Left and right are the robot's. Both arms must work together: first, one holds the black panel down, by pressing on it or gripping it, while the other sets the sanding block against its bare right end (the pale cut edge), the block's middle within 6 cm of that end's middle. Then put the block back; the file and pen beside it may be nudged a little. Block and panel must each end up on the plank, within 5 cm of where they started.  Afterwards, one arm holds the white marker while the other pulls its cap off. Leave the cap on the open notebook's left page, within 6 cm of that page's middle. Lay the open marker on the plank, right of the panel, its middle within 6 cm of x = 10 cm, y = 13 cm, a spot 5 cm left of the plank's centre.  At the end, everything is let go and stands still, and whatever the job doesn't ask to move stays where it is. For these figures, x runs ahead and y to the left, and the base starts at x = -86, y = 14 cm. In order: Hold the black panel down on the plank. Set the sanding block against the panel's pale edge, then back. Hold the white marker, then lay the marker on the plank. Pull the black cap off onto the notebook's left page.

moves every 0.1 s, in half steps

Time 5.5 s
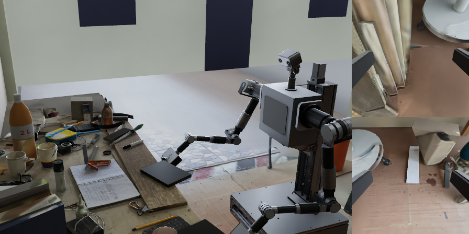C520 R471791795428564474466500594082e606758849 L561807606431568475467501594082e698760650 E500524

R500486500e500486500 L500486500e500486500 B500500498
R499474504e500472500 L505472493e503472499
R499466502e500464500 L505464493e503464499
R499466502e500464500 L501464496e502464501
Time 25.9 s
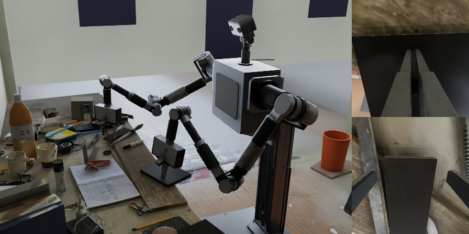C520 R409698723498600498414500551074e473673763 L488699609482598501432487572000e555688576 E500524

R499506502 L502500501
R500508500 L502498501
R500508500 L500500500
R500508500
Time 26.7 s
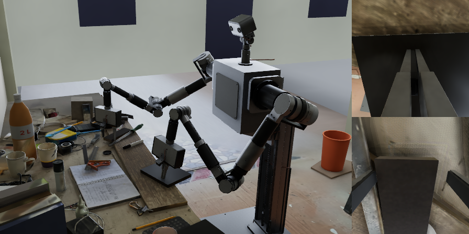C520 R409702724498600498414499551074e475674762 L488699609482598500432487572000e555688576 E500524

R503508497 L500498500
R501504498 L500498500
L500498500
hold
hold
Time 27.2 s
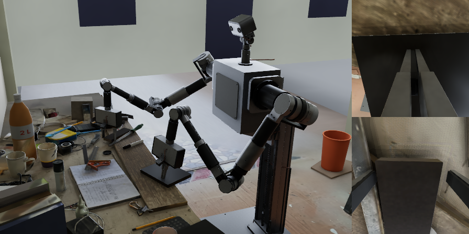C520 R409702723498600498414500551074e475675762 L488699609482598500432487572000e554688576 E500524

R500500500500502500460
R500500500500502500460
R500500500500500500460 L500500500
R500500500500500500460 L500502500
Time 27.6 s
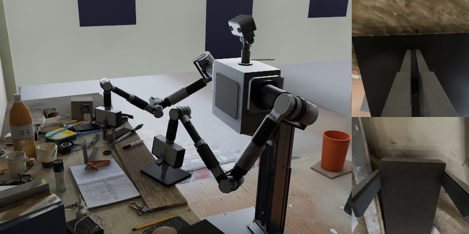C520 R409702723498600498414500551059e475675762 L488699609482598500432487572000e555688576 E500524

R500500500500500500460
hold
hold
L502498501
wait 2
R497496501500498500490 L500500500
R495490502500496500490 L500500500
R497474503 L500502500
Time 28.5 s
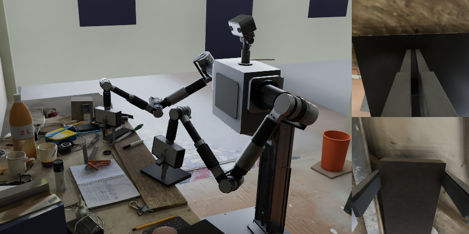C520 R409701724499600498413500550059e475674762 L488699609482598500432487572000e555688576 E500524

R497460501
R499442497
R500430494 L501498498
R511444464500502500490 L501498498
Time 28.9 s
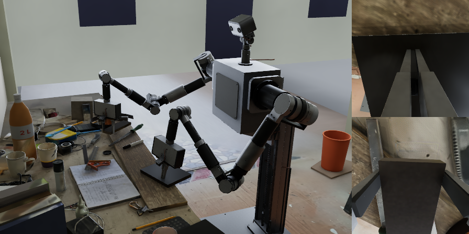C520 R409690723499600498413500550059e471669759 L488699609482598500432487572000e555688576 E500524

R524462432500506500490 L500498500
R538486405500508500490
R546500391499508502490
R548506385500508500490e531508409
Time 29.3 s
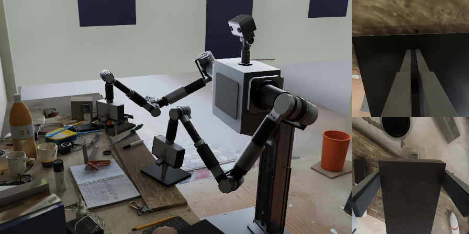C520 R417687703498600498417499556059e473668745 L488699609482598500432487572000e554688576 E500524

R548508385500508500490e533504408
R550506384498508499490
R551506387498508499490
R549506386500508500490
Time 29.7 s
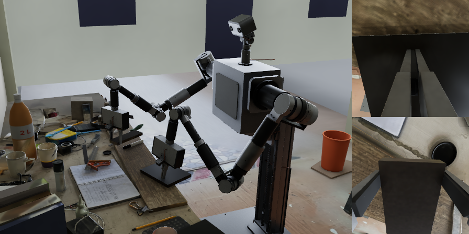C520 R426688683498600498421500561059e479669730 L488699609482598500432487572000e554688576 E500524

R549506386500508500490
R549506386500508500490
R549506388500508500490 L502500501
R549508392500506500490
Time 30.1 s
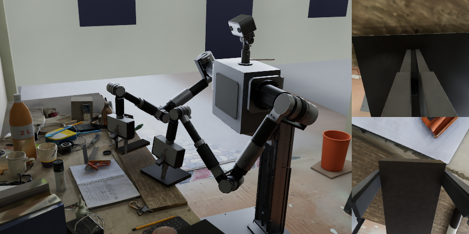C520 R437691656498600498426500567059e487665713 L488699609482598500432487572000e554688576 E500524

R550512397501506498490 L500500500
R544518418501506498490
R539522438
R535532451
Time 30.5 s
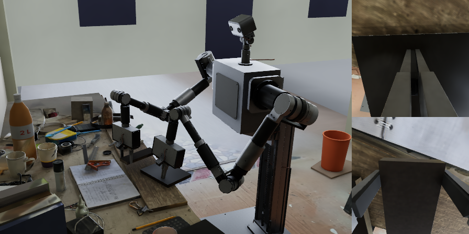C520 R445695640498600498429500570059e493662704 L488699609482598500432487572000e555688576 E500524

R535538457
R528530470e506508500
R519522481e498506506
R504512495
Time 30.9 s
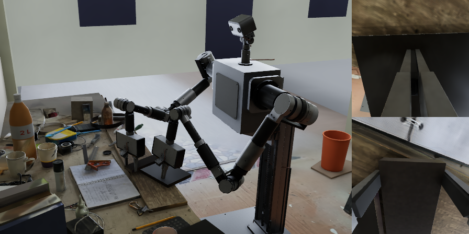C520 R450701634499600499428500570059e496663702 L488699609482598500432487572000e555688576 E500524

hold
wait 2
R503500497
R507500492
R510500491
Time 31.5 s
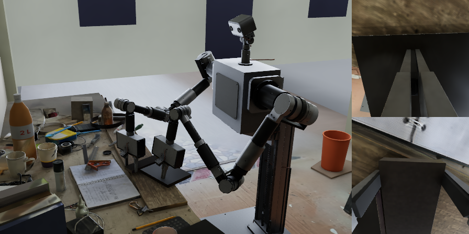C520 R451701633498600499428500570059e496663702 L488699609482598500432487572000e555688576 E500524

R506500494
R504500495
R506500496
R505498498
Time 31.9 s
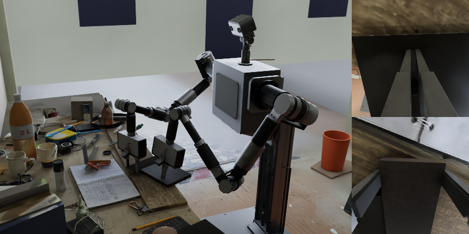C520 R452701632499600499428500570059e497663701 L488699609482598500432487572000e555688576 E500524

hold
R501500496
R504500495
R503500497
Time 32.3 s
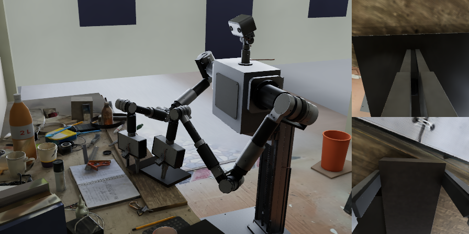C520 R452701632498600499429499570059e497663701 L488699609482598500432487572000e555688576 E500524

hold
L500498500
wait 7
L502500501
hold
L500500500
hold
hold
R492486510
R482472519
R464454542
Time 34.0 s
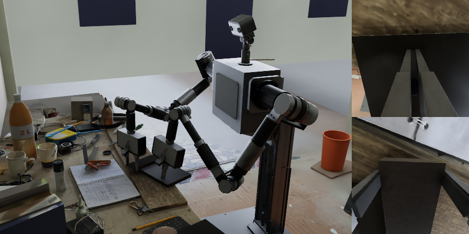C520 R452699633499600499428500570059e496662702 L488699609482598500432487572000e554688576 E500524

R451444565500498500490 Le492492474
R445460589499494502490 L500482500e482482474
R446480604499492502490e453522572 L499462497
R447492613500492500490e454526579 L494446504
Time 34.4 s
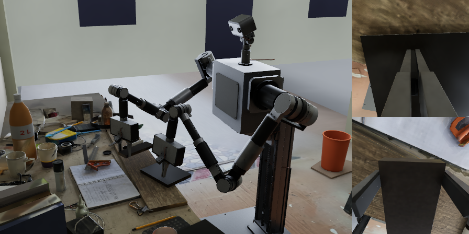C520 R440690653498600498425500566059e486664713 L488696609483599500432489572000e551685573 E500524

R446494614500492500490 L492436510
R448494613500492500490 L488446517499514504540e462462488
R449492611500492500490 L484460522499530508540e467464469
R447492611499494502490 L479470522498544510523
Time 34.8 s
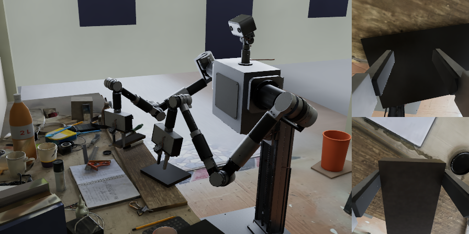C520 R431689673499600498421500561059e479667727 L486686612481598502440487579040e545679572 E500524

R447492613501494503490 L476474530498556512500
R448494613502492501490 L474480535497560514500
R448492613500492500490e480502567 L471486539497560514500
R448492613500492500490e481500565 L471486539498558512500e482468466
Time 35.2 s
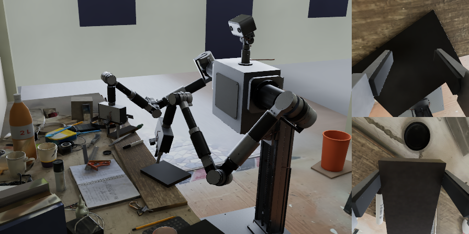C520 R419687699498600498416500555059e473668744 L480682622474596513488484598043e540673565 E500524

R451492612500492500490 L471486539498558512500
R454496603500494500490 L471486539497560514500
R459498591500494500490 L471486539498558512500
R472518564 L471486539498558512500
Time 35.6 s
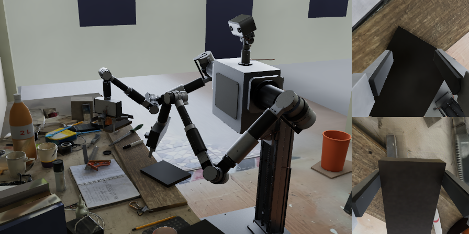C520 R410687719498600498414500550059e470668757 L474679631473593524534486593043e537667561 E500524

R483536541 L471484539498558512500
R493550519 L471486539498558512500
R498554506 L471486540499560515500e481472506
R501546503 L471486539500558513500e479472512
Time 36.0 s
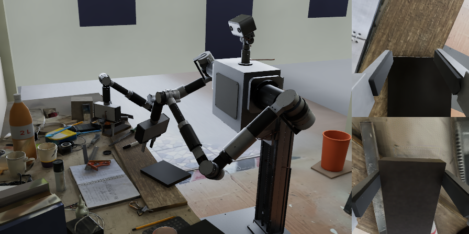C520 R408696723498600498414500550059e473672761 L468678640478591534573492568043e533660560 E500524

R502538501e519522494 L472486541498556512500
R502530501e516518491 L474486535498550510500
R503524499 L479486529499542508500
R502514501 L486490521500528506500
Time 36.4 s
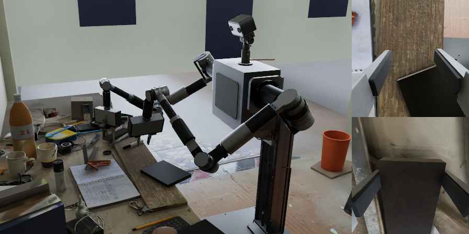C520 R409702723499600498414500550059e475675760 L463675647485590540592499539043e528654562 E500524

R500504500 L491494514499518504500
L495496507499508502500
L499496502
hold
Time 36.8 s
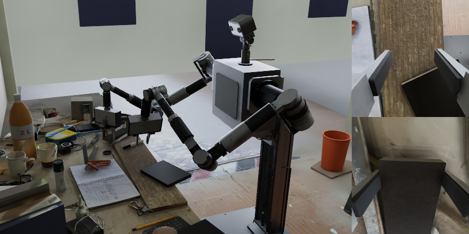C520 R409702723499600498414500550059e476675761 L462675648486590540594500534043e527652563 E500524

hold
R499500502500498500514
R499500502500498500506
hold
